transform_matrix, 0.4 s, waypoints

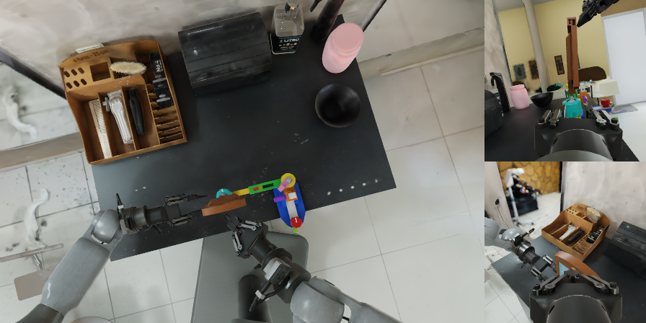R 386 143 299, 43 66 -62, 88 -46 11, 3. L 406 217 123, 38 -92 -1, -91 -37 -17, 37. Camera 421 114 1150, 12 1 -99, 14 -99 1
right matrix: 0.216 0.879 0.426 0.386 0.592 -0.465 0.659 0.143 0.777 0.110 -0.620 0.299; gripper: 0.003
left matrix: -0.160 -0.911 0.380 0.406 -0.072 -0.374 -0.925 0.217 0.985 -0.175 -0.006 0.123; gripper: 0.037

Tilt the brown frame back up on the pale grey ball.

right matrix: 0.215 0.878 0.427 0.383 0.590 -0.465 0.660 0.142 0.778 0.110 -0.618 0.300
left matrix: -0.158 -0.911 0.381 0.406 -0.072 -0.374 -0.925 0.217 0.985 -0.174 -0.007 0.123
